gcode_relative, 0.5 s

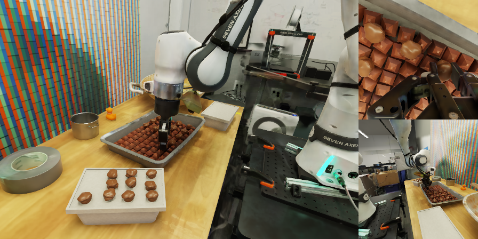R 475 172 44, 0 3 -100, -39 92 3, 20. Camera 213 680 414, 35 -83 -43, -90 -43 9

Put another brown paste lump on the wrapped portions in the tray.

G91 G1 X-0.1 Y-0.1 Z0.1 A-0.2 B-0.2 C0.1 S20.2
